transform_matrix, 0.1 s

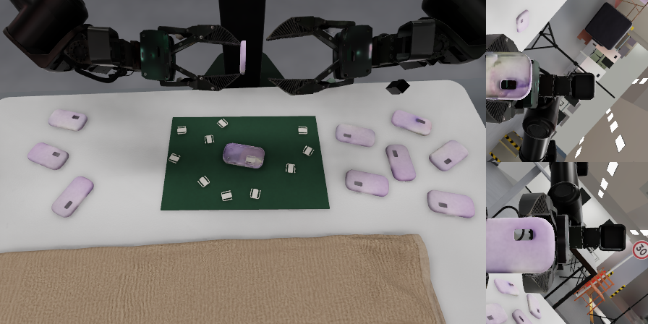R 316 -18 191, 5 100 -4, 75 -6 -66, 46. L 334 33 207, -1 -100 -4, -76 -2 65, 62. Camera 715 -23 559, -47 1 -88, 4 100 -1
right matrix: 0.658 0.751 0.047 0.316 -0.003 -0.059 0.998 -0.018 0.753 -0.657 -0.037 0.191; gripper: 0.046
left matrix: 0.653 -0.758 -0.008 0.334 -0.039 -0.023 -0.999 0.033 0.757 0.652 -0.045 0.207; gripper: 0.062

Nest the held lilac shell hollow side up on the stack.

right matrix: 0.648 0.761 0.030 0.316 -0.012 -0.029 1.000 -0.011 0.762 -0.648 -0.009 0.189; gripper: 0.036
left matrix: 0.649 -0.761 -0.026 0.332 -0.025 0.013 -1.000 0.029 0.761 0.649 -0.011 0.206
